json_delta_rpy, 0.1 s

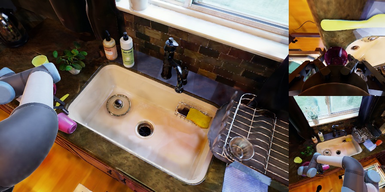R 500 -276 37, -63 1 -77, 0 -100 -1, 85. Camera -18 -148 805, 27 -47 -84, -88 -48 -1

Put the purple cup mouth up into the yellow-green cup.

{"arm": {"position": {"x": -1.0, "y": 0.4, "z": -0.4}}}
